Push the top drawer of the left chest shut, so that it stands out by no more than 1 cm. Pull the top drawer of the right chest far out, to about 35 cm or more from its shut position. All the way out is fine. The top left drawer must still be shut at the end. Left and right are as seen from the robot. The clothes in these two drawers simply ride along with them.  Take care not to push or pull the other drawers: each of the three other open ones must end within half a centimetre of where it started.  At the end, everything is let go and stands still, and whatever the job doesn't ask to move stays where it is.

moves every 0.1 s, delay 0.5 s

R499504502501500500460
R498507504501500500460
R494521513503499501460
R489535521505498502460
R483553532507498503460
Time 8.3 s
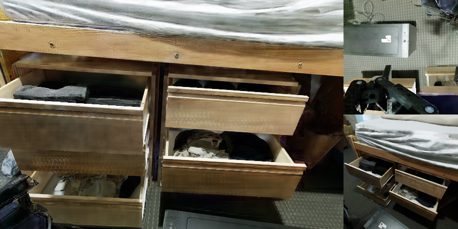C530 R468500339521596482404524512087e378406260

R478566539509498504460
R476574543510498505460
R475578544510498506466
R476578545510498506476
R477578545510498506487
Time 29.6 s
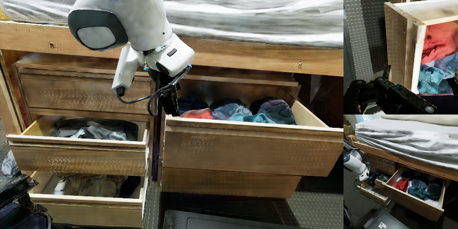C530 R506568385530586540502457590087e447433307

done
